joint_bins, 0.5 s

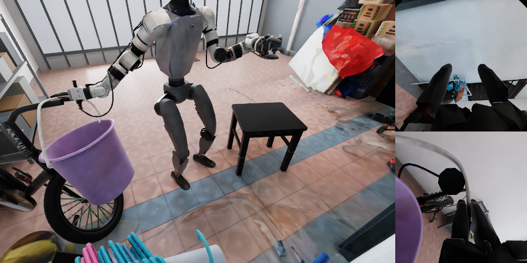R joints 26 -20 -61 58 -3 -13 -39, -241 -506 792, -43 -90 4, -39 22 89, 8. L joints -47 -1 53 -3 -107 73 46, 376 131 951, 86 -51 0, -8 -14 99, 50. Camera 618 -656 1147, -49 61 -62, 77 63 0

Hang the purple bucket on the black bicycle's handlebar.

125 125 129 139 127 121 127 100 128 128 128 128 128 128 128 154
